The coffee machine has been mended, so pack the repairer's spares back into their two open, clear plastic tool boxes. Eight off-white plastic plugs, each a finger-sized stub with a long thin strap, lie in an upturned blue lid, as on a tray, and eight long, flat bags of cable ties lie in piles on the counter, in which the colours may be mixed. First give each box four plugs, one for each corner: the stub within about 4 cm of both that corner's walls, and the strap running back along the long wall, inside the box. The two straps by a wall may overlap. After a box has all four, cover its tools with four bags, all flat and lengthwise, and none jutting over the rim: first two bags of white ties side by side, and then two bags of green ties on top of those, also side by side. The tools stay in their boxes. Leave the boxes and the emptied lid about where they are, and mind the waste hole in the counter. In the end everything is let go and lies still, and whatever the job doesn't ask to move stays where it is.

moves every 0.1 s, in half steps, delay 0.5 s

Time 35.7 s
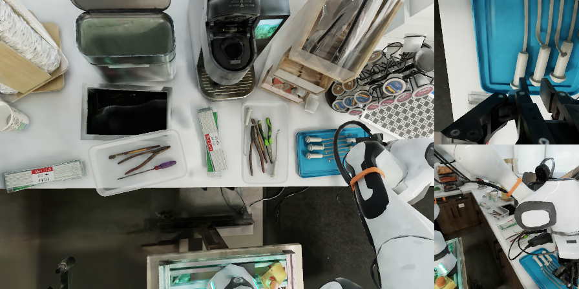C580 R666706259527596505491497600022e575589182

R506506491495508503500
R506504491497508502500
R505504490497506502500
R505504490497506502500
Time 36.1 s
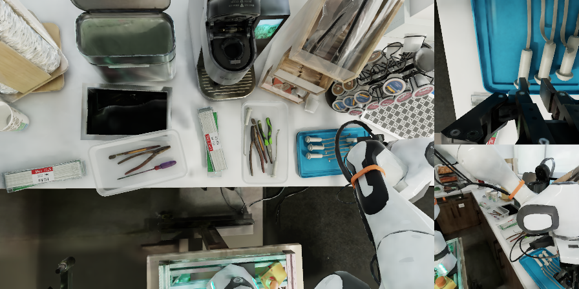C580 R668708258527596503495498600022e576590184

R503504491497506502500
R504502495
hold
hold
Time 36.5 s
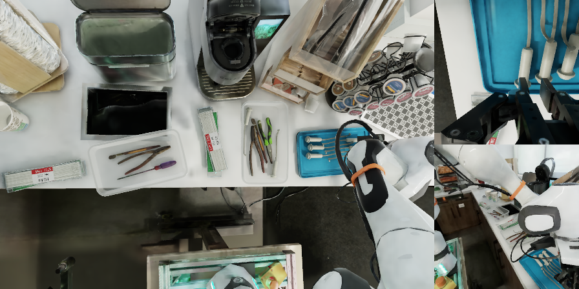C580 R669708258527596502496499600022e576591184

hold
hold
hold
hold
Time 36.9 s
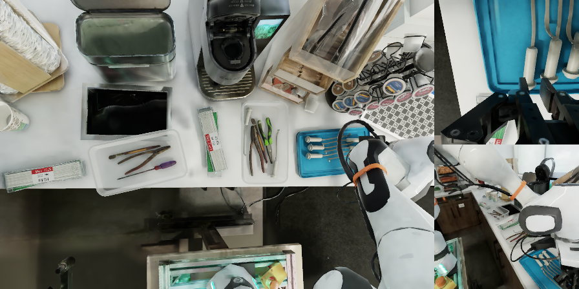C580 R670709256526597500499500600022e576591185

hold
R502516499
R502528499
R502538499
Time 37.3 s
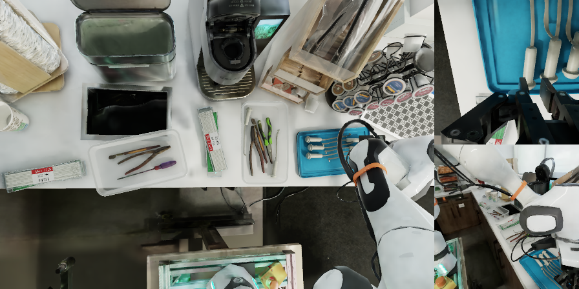C580 R669709257526597500499500600022e577592185

R504532502
R506528506
R505524508
R505522508
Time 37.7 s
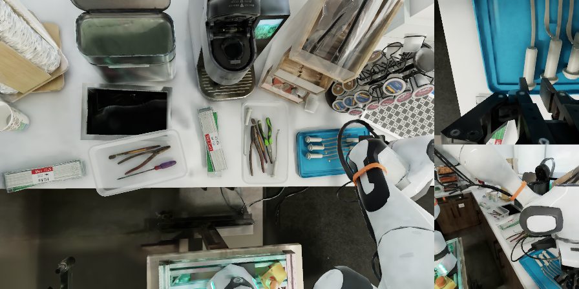C580 R669709257526597500499500600022e577592185

R505520508
R504520509
R504522509506500498500
R504520509506500498500
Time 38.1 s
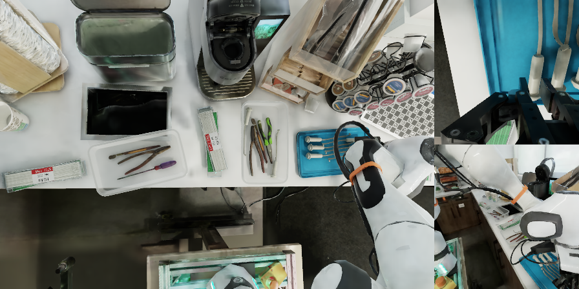C580 R669714255525597498499502600022e578593187

R503520508
R502518503
R502516503
R502516503
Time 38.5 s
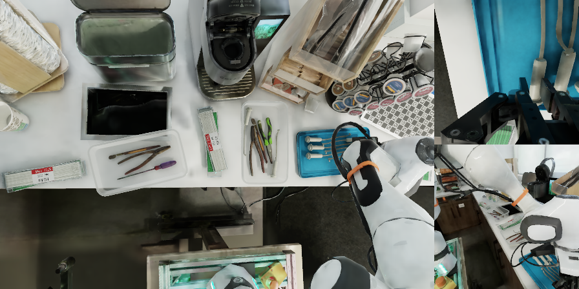C580 R670716256526597498499503600022e578595188

R502516503
R502516503
R504512502503500501478
R501502502503500501478
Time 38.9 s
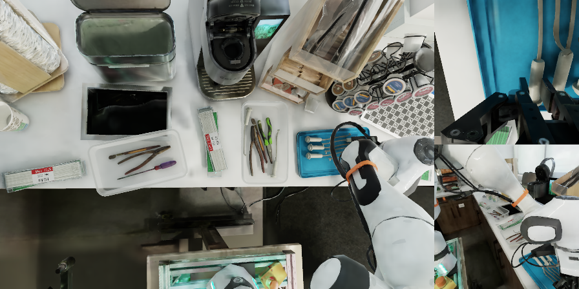C580 R670717256526596499498502600022e579595188

R499494503503498501482
R499492503503498501485
R498492501500498500486
R497494499500498500486
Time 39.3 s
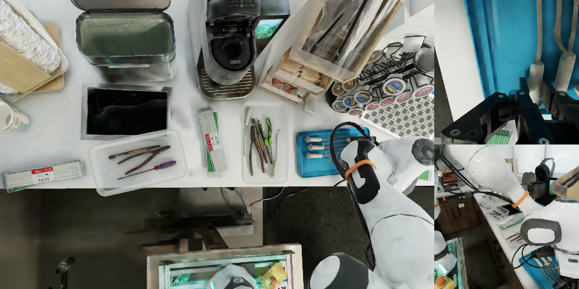C580 R670719256526597499499501600020e579596189

R497494499
R497494499
R497494499
R497494499
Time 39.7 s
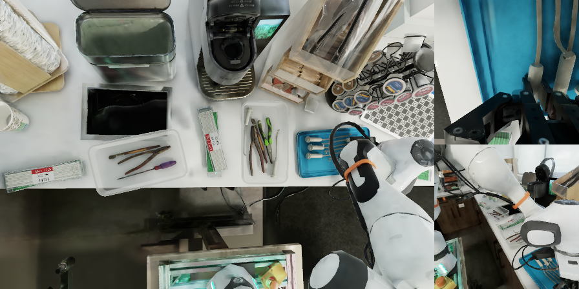C580 R670720257526597500500500600015e579596189

R496494498
R498496497
R498498497
R497500495
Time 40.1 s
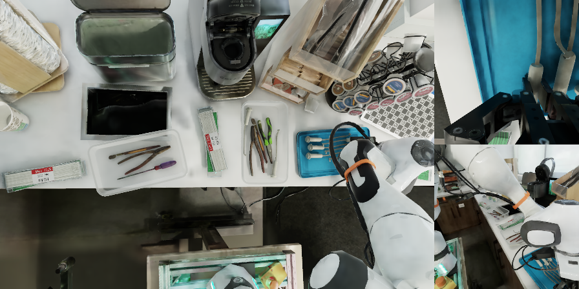C580 R670720257526597500499500600015e579596189

R497502495
R497502495
R497502495
R498500497
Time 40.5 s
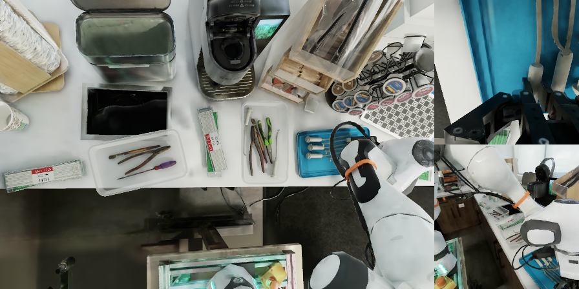C580 R670719257526596501499500600015e579596189

hold
hold
hold
hold
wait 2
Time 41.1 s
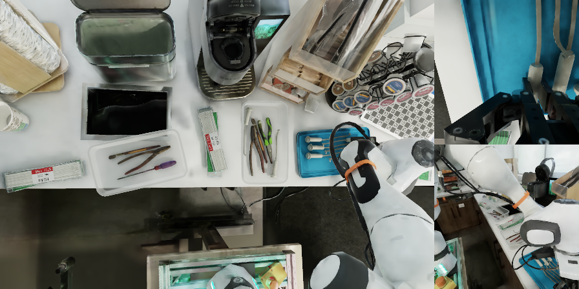C580 R670719257526597501499500600015e579595189

R497482499
R497464499
R485434503498492501490
R476412506497484499490
R455406512494470499490
R440410515493460500490
R424432516493456500490
R417450519492454498490
R412474519492456498490
R409488521492456498490
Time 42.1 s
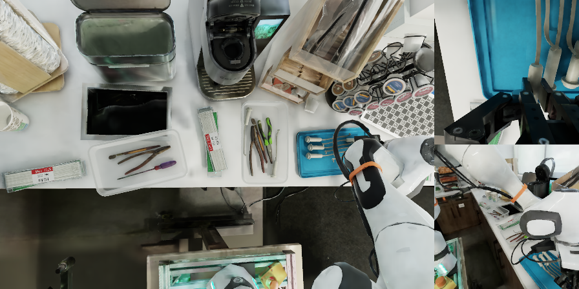C580 R668710258526597501493500600015e577592185

R410496523493456497490
R414498525493456497490
R415498527495456496490
R419498529497456495490
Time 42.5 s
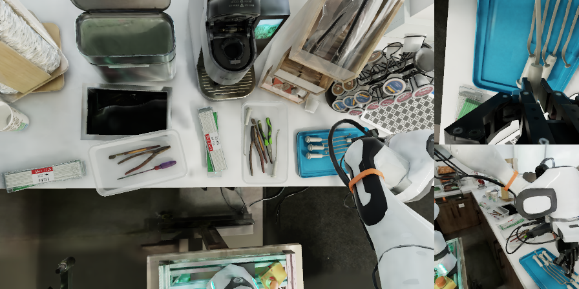C580 R658699262526596504472504596015e572586178

R420498531498456494490
R418498532499456496490
R418500532499456496490
R419498534499456496490
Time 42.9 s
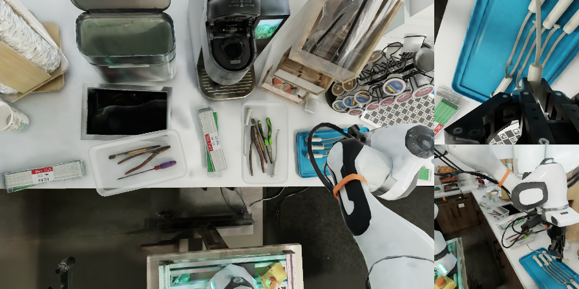C580 R643698265526596505451509587015e568583174

R420498535500456493490
R420498535500456493490
R419498536500456493490
R419500536501456494490
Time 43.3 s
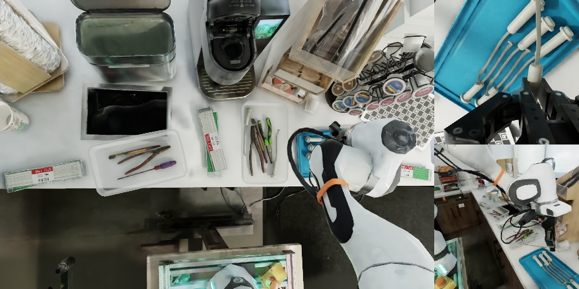C580 R628698270526596508431513571015e565581172

R419498536503456493490
R420498535503456493490
R420498535503456493490
R419498536503456493490
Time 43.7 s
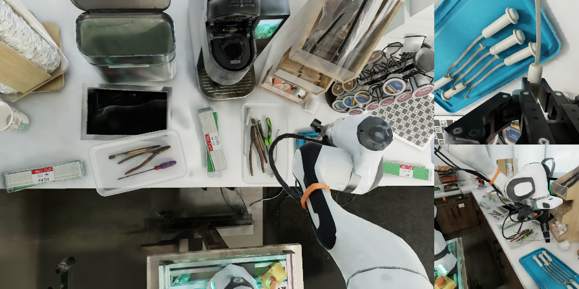C580 R615698274526596511417516553015e563580170

R419500536503456493490
R418502539503456493490
R422516539503460493490
R430526539503464493490
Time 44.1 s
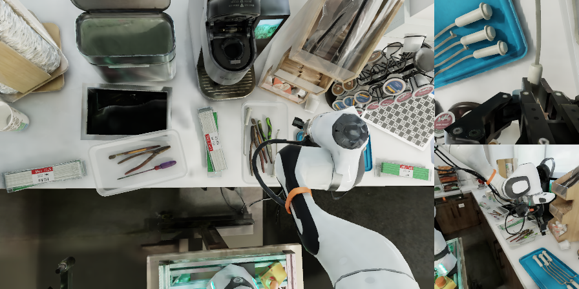C580 R602698279526595516408519533015e560580169

R454526532504474495490
R481542529503484498490
R503550527504492499490
R512556526
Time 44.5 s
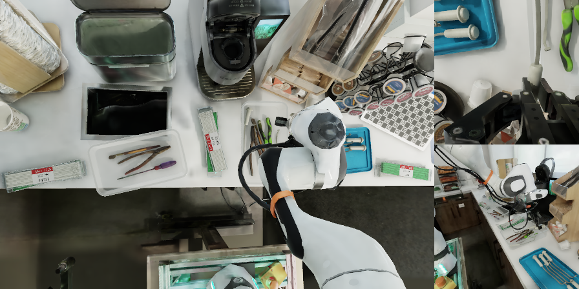C580 R591698282525595521403522514015e559579169

R514546525
R518540524
R518534524
R518532524
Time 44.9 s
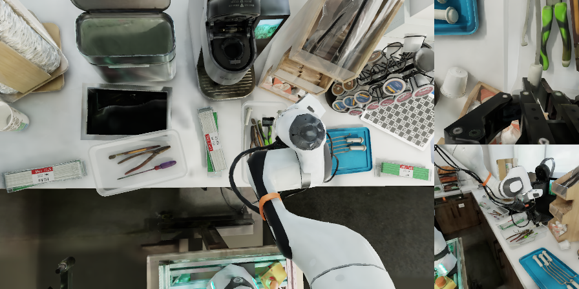C580 R583702285524594524403524501015e557580171

R518530524
R516524525
R514524525
R514524525
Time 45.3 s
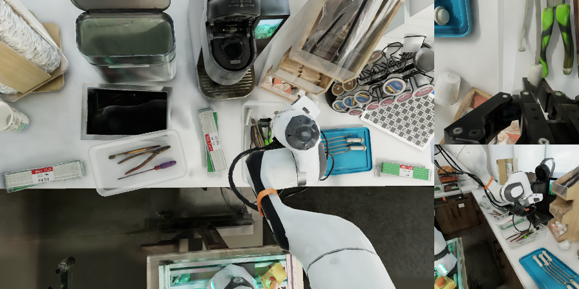C580 R583707285523594524403524500015e557582174

R514528525
R514524525
R514520525
R514514525
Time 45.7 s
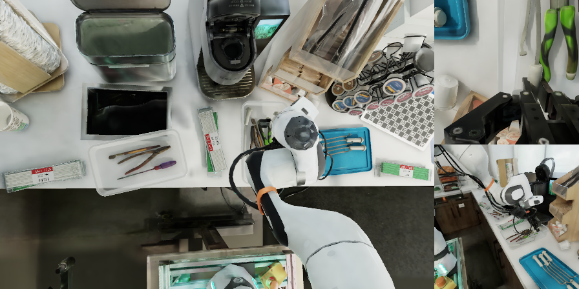C580 R584710285523594524403524500015e558583176

R514512525504504499490
R511510521
R506508517
R502504511
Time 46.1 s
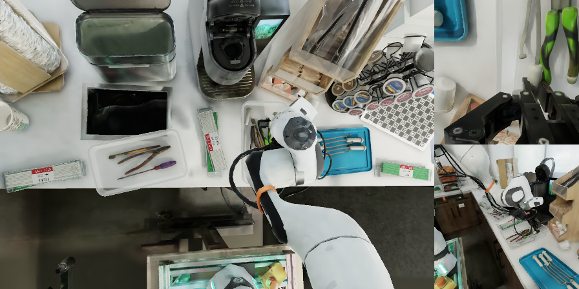C580 R584712285523594524403524499015e558583178

R501500504
hold
R499496498
R498498497
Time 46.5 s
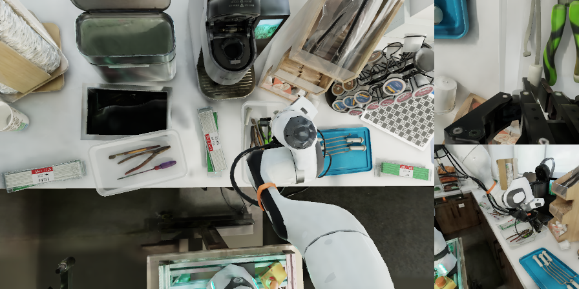C580 R586713287523594525403524500015e558584179

R498498497
R498498497
R498498497
R498498497
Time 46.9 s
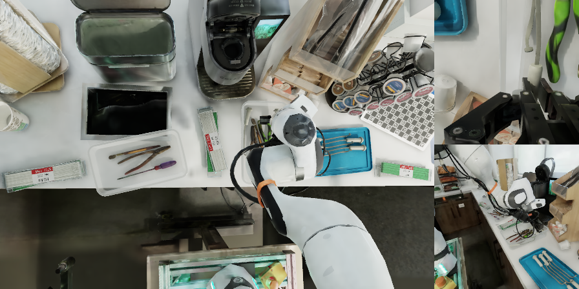C580 R586714289524594525403524501015e558585181

R498498497
R498498497
R498498497
R498498497
R498498497
R498498497
R498498497
R498498497
R498498497
R499498496
R499500496
R499500496
R499500496
hold
R499500498500500500514
R499500498500500500507
R500500500500500500507
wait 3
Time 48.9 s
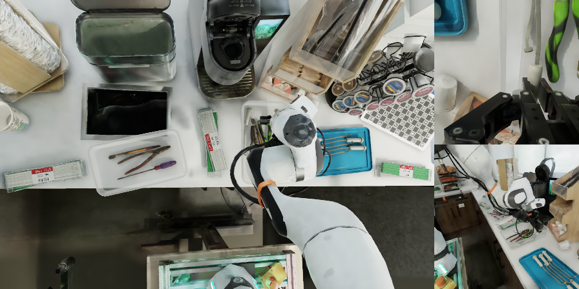C580 R586714288524594525403524501015e558585180

R502464499500504500500
R505428497498508501500
R512416490498522504500
R519420485495536508500
